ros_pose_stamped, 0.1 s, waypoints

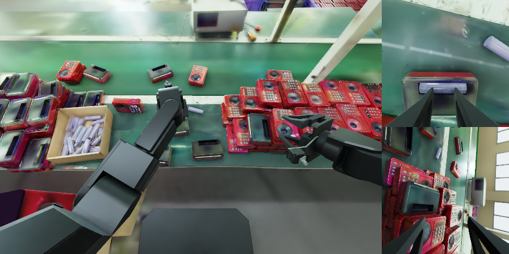R 453 -237 198, 72 48 -50, 52 10 85, 57. L 575 88 51, 19 2 -98, 18 -98 2, 28. Base. Camera 218 24 605, 50 0 -86, 0 -100 0
right_pose: {position: {x: 0.4525, y: -0.2367, z: 0.1979}, orientation: {x: 0.486, y: 0.716, z: 0.464, w: 0.188}}
right_gripper: {position: 0.0573}
left_pose: {position: {x: 0.5751, y: 0.0881, z: 0.0507}, orientation: {x: 0.991, y: 0.093, z: 0.097, w: 0.001}}
left_gripper: {position: 0.0279}
base: {forward: 0.0000, left: 0.0000, turn_left: 0.000}

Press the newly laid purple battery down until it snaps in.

right_pose: {position: {x: 0.4519, y: -0.2366, z: 0.1980}, orientation: {x: 0.488, y: 0.714, z: 0.466, w: 0.185}}
right_gripper: {position: 0.0569}
left_pose: {position: {x: 0.5756, y: 0.0810, z: 0.0496}, orientation: {x: 0.992, y: 0.083, z: 0.100, w: 0.002}}
left_gripper: {position: 0.0282}
